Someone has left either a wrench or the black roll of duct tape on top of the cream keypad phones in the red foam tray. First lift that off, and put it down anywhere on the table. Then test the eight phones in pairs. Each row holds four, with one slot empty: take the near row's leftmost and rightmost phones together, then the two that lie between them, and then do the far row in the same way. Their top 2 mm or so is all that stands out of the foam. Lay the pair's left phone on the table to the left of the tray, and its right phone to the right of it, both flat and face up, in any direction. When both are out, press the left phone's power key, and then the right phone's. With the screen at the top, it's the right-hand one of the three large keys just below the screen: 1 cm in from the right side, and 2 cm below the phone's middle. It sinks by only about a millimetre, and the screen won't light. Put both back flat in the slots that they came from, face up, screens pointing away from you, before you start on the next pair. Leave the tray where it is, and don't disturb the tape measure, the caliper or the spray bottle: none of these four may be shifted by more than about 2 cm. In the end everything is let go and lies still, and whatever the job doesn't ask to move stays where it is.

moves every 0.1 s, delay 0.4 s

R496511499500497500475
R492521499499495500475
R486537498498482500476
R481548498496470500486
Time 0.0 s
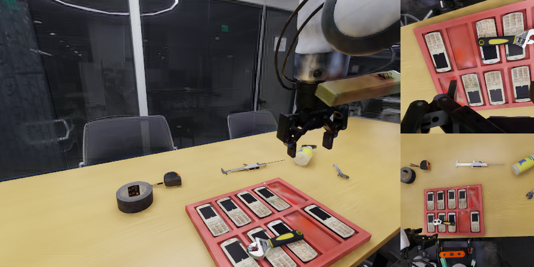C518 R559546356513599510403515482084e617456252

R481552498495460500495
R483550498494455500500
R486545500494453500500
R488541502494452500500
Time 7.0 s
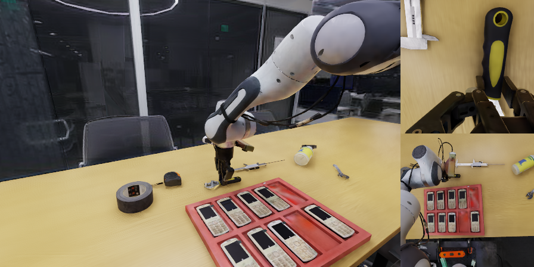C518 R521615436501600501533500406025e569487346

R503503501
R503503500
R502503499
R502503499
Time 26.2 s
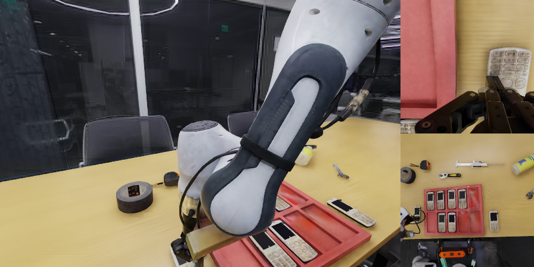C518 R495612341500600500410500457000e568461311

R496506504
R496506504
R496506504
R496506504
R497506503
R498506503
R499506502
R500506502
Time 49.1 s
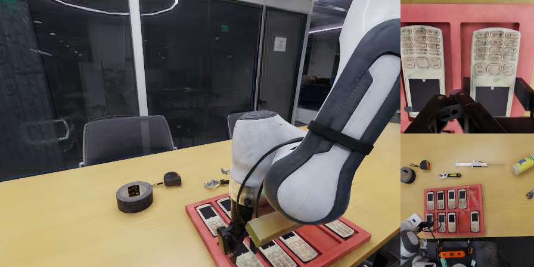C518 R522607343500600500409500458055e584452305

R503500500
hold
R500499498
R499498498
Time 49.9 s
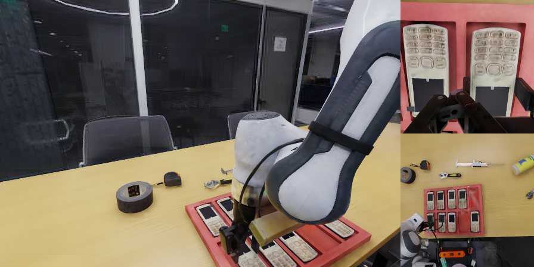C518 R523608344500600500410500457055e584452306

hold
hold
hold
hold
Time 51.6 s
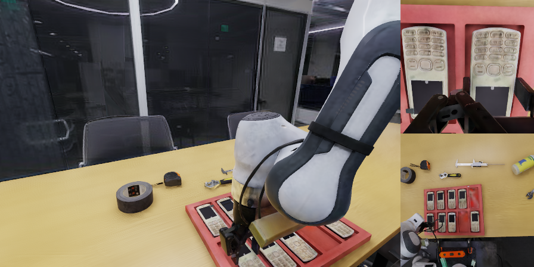C518 R524608343500600499410500457055e584453306

R498508504
R498508504
R498507503
R498505502
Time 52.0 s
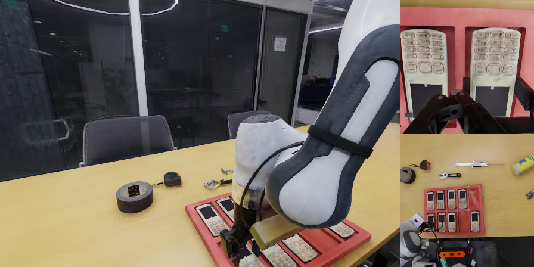C518 R524609342500600499410500457055e583453307

R497503502
R496500501
R496499501
R498499500
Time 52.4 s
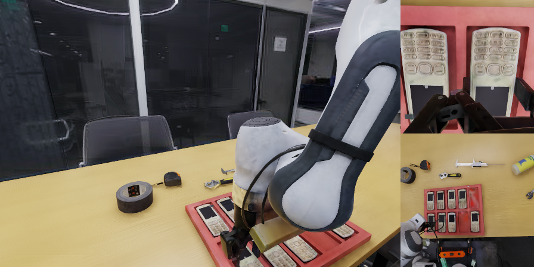C518 R524611343500600500409500458055e582454308

hold
hold
hold
R501499500500501500518
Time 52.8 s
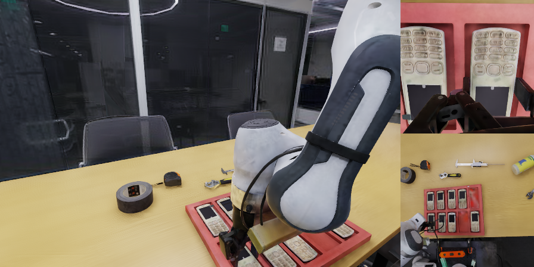C518 R523611343500600500409500458055e581454308

R501499500500501500518
R501491500500501500518
R502482500500500500512
R517475506
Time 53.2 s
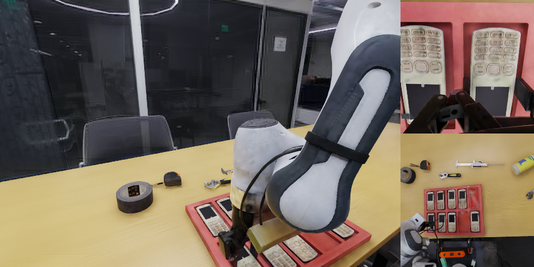C518 R523611343500600500409500458055e581454308

R532470512
R557474521
R577480528
R587490529
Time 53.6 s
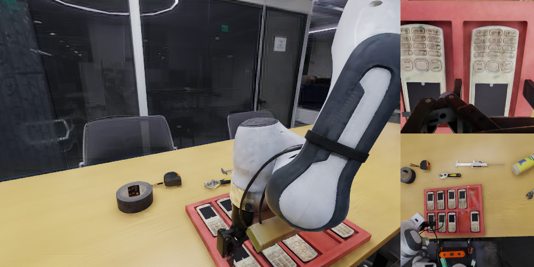C518 R523610344500600501409500458073e583454308

R587496527499500500500
R569506519
R551513513
R529518505
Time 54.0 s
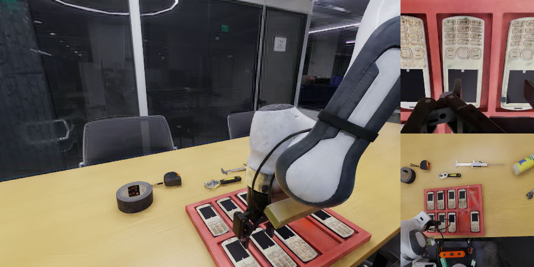C518 R536605352501600501409501459073e590451304

R515522500
R506518498
R504513499
R503508500
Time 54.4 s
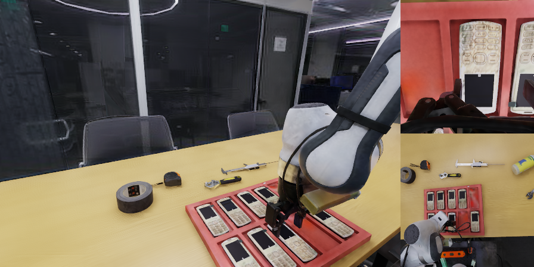C518 R557606360501600500408501461073e596450305

R502504501
R502502502
R502501502
R503501501
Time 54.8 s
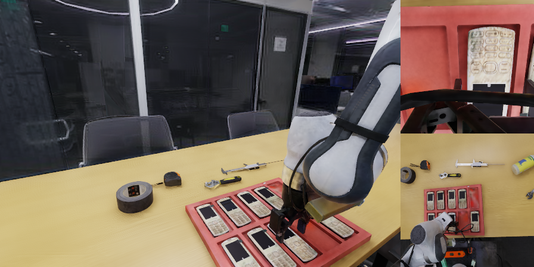C518 R559611360501600500408501461073e595451308

R502502500
hold
R500501498
R499500498
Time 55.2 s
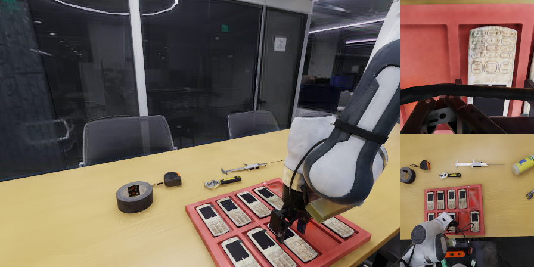C518 R559611360501600500409501459073e594451309

R499499498
hold
hold
hold
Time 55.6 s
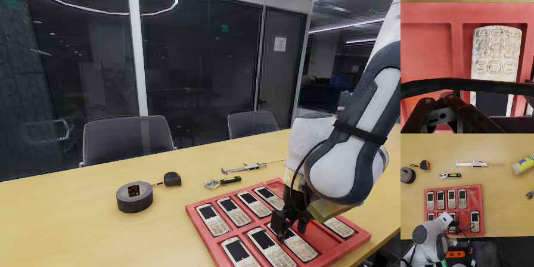C518 R560612360501600500409501459073e594451310

hold
hold
R500499500500500500468
R500499500500500500468
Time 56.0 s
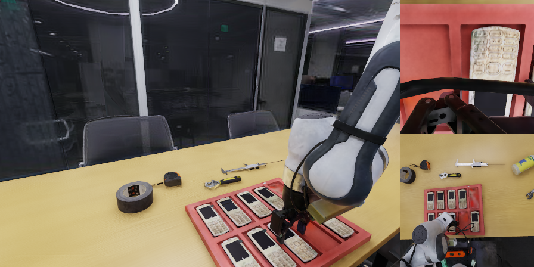C518 R559612360501600500409500459073e594451310

R500496500500500500470
R500494500500500500479
R500488500500500500487
R501482499500500500487
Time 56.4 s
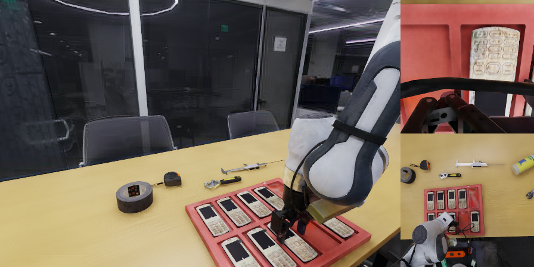C518 R559612360501600500409500459067e594451309

R509475502500500500487
R517469505
R538472514
R557476522
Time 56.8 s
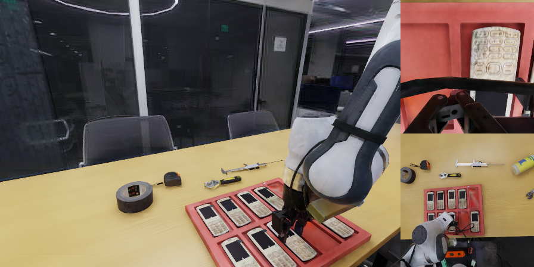C518 R559611360500600500409500459055e595451308

R573484529
R581490532
R583494534498499499490
R582496535
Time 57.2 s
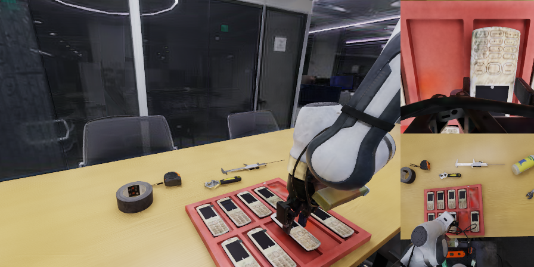C518 R564605364500600501409500459055e600449303

R580496538498498499490
R579498540
R577506540498498499490
R575513540497498498490
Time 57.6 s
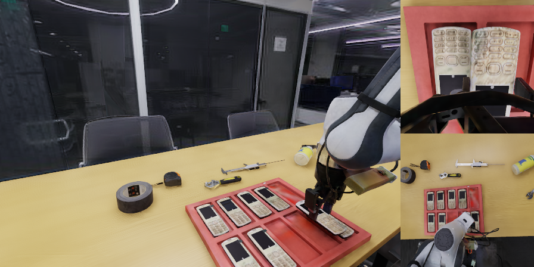C518 R588602373499600501409500460055e607448302

R557524532497498498490
R541533525496499497490
R522535517496499497490
R511534513498499497490
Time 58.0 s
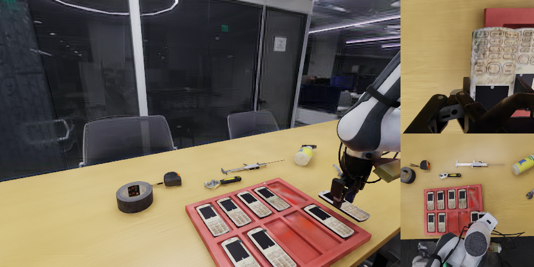C518 R612601384498600503409499459055e610449305

R504528511
R502522510
R503513510
R503507510
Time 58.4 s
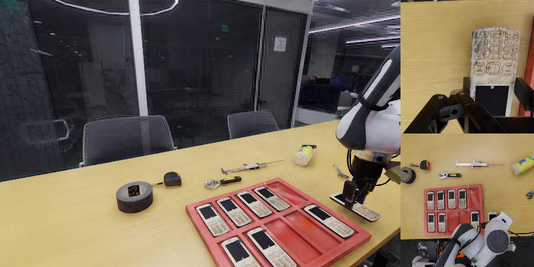C518 R624608389499600501409499459055e608453317

R503503510
R502502509
R502501508
R502502507
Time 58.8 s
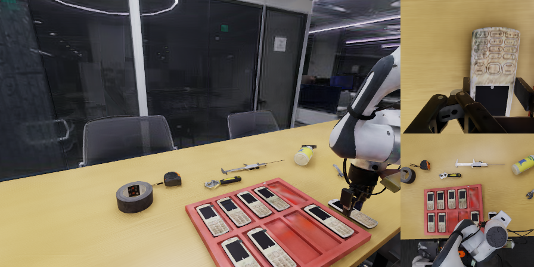C518 R624614389500600500409500458055e606456324

R501502504
R501502502
hold
hold
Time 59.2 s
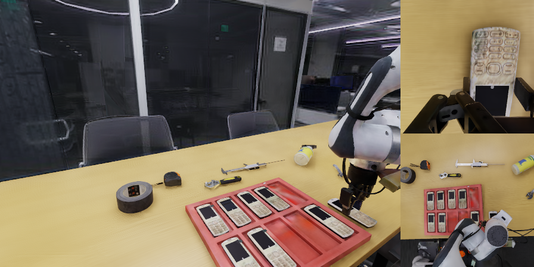C518 R625614390500600500409500458055e606456325

hold
hold
R500499500499500500518
R500499500499500500518
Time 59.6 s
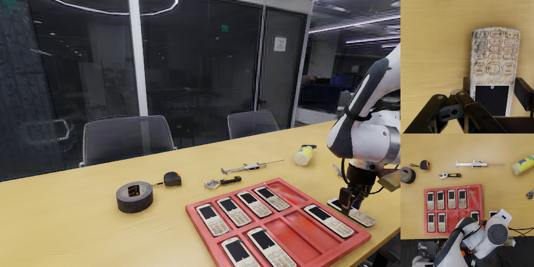C518 R625614391500600500409501458055e606457326

R499491499499500500518
R499483498499500500512
R487473491
R474464485
R449465472
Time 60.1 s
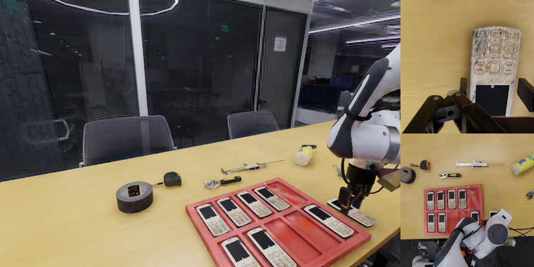C518 R625614392501600500409501458066e606457326

R430469459
R418479450500502502500
R414486445500502502500
R415490445500503502500
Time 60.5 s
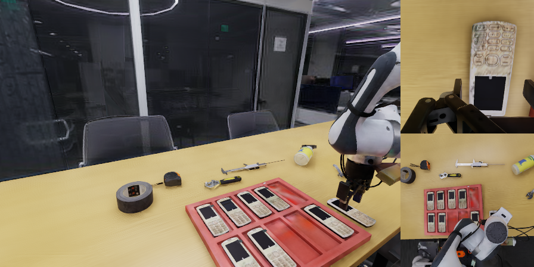C518 R623609392502600500410502457073e606455321

R417493447500503501500
R419494450501503501500
R421495451501503501500
R422496452502503500500
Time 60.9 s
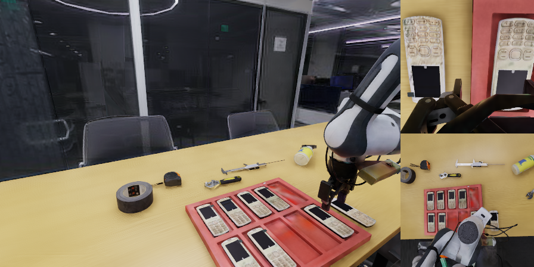C518 R600604382501600499410501457073e606450309

R423496453502503500500
R427500455
R430503458
R446511466
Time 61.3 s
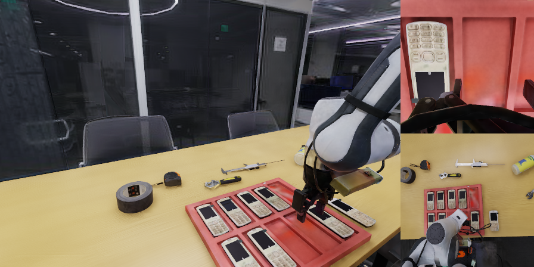C518 R574604369500600499409500459073e603449303

R459520475
R477526486
R489529494
R496523498
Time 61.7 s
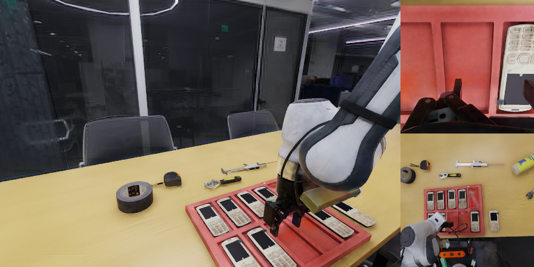C518 R551603356500600500409500459073e598449301

R498515499
R499508500
R500503501
hold
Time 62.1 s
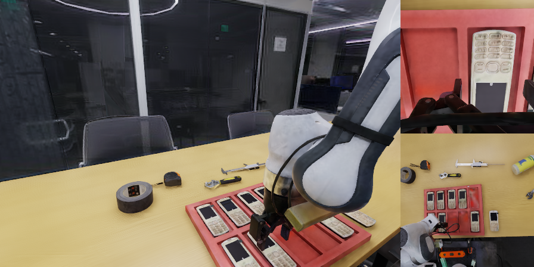C518 R543608351500600500408500460073e592450305

R502501500
R502501499
R501501499
R501501498
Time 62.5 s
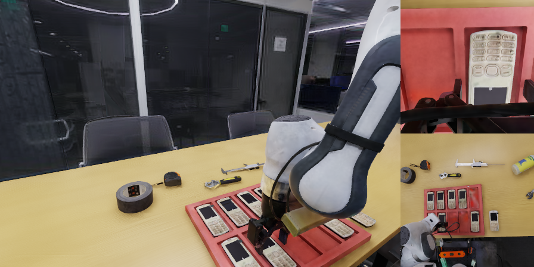C518 R542611351500600499408500460073e589452308

R500501498
R500501498
hold
hold
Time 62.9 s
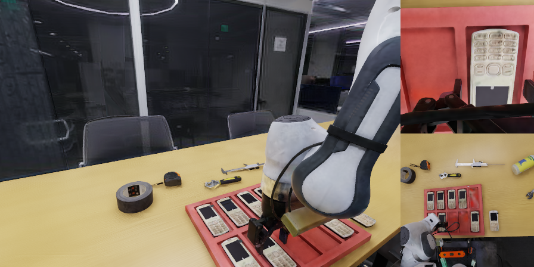C518 R543611352500600500408500461073e589452308

hold
hold
R501500499500500500468
R501500499500500500468
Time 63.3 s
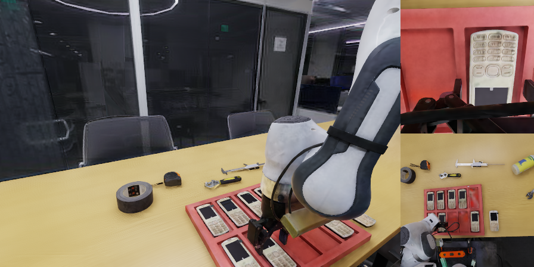C518 R542611351500600500408500461073e589452308

R500496500500500500470
R500493500500500500479
R500486500500500500487
R500479500500500500487
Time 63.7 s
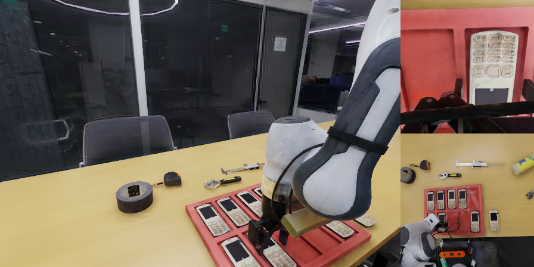C518 R543612351500600500408500461067e589452308

R488471498500500500487
R476465495
R449468490
R426474487499499500490
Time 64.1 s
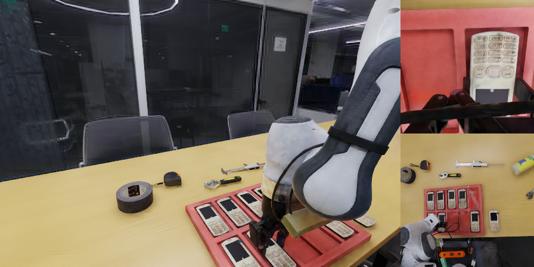C518 R542611351500600500408500461055e589452308

R410483484498498500490
R403492484497498499490
R401503486497499498490
R402511488497499498490
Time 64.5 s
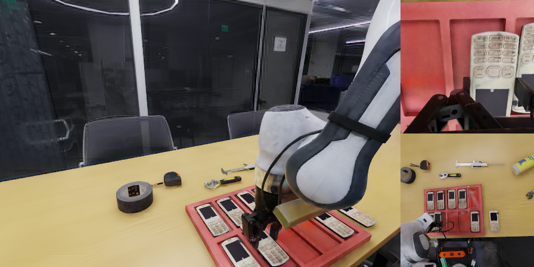C518 R535604351500600502408500460055e591450304

R419523493497499497490
R437533496497500497490
R461535500497500497490
R478533502498500497490
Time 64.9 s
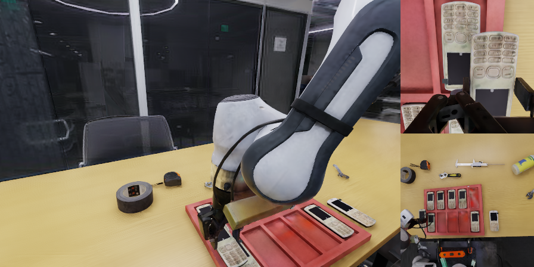C518 R508600345498600502409499458055e583453305

R488525504
R491517505
R491507504
R491501503
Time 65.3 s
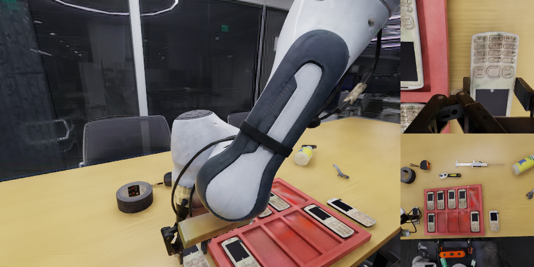C518 R491608342499600500410500457055e570461312

R492497503
R493498502
R493498502
R494498502
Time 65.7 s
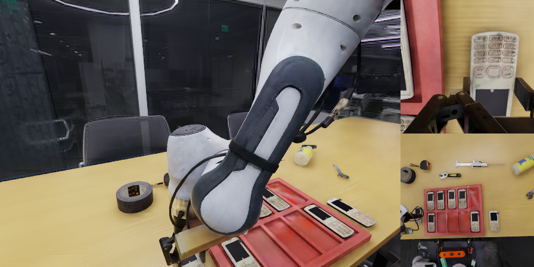C518 R490615343501600499410501457055e565465315

R496499501
hold
hold
R502499500
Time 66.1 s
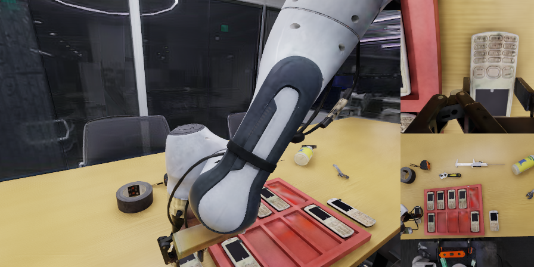C518 R489614343500600500410500457055e565465316

R503499500
R502499500
R502499500
hold
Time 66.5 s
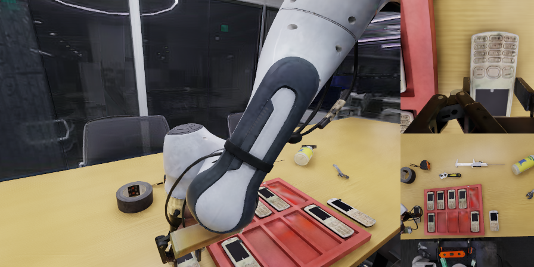C518 R488614343500600500410500457055e564465316

hold
hold
hold
R500498500500500501514
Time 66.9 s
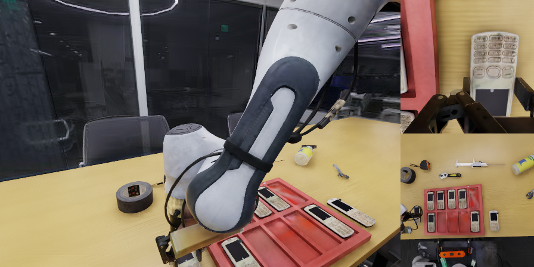C518 R488614343501600500410500457055e564465316

R500498500500500501512
R500494500500500501512
R500489500500500501506
R506486498
R512484496
R519487493499499500460
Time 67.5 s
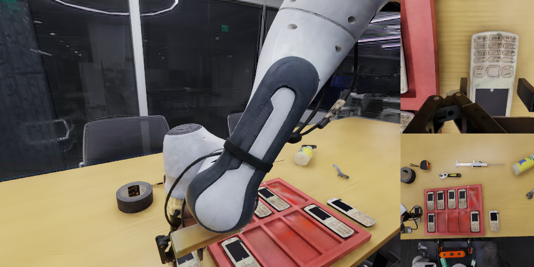C518 R488614343501600500410500457064e564465316

R524491491499498500460
R523497491499498500460
R519502491498498500460
R513502493499498501460
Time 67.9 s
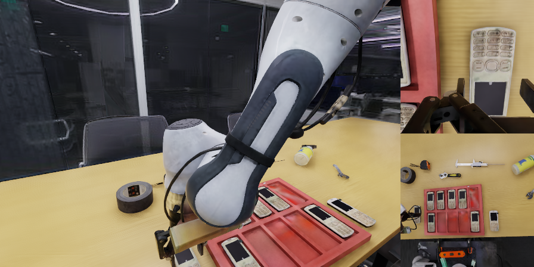C518 R488611344500600501410500457066e566464315

R508502495499498501461
R505500496499498502470
R503499497499498502479
R503499497499498502488
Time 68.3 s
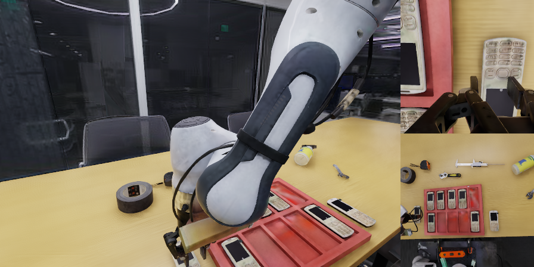C518 R493611343502600501410502457034e568462313

R503499497499498502500
R502499497
R502499497
R501499497
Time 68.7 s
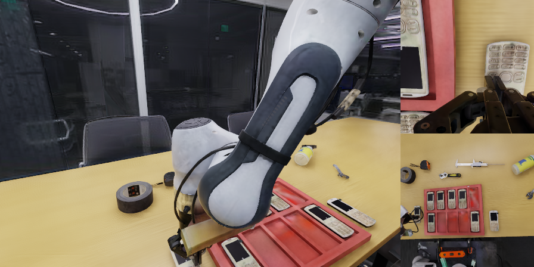C518 R494611343502600500410502457002e568462313

R500499498
hold
hold
hold
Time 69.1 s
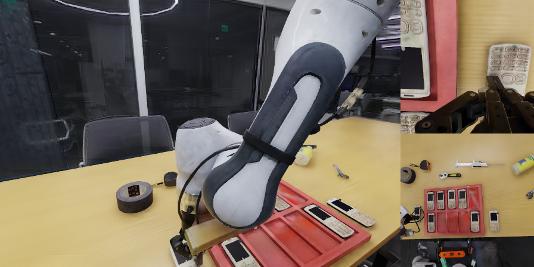C518 R495611342501600500410501455000e569461313

hold
hold
R498504501
R496506501
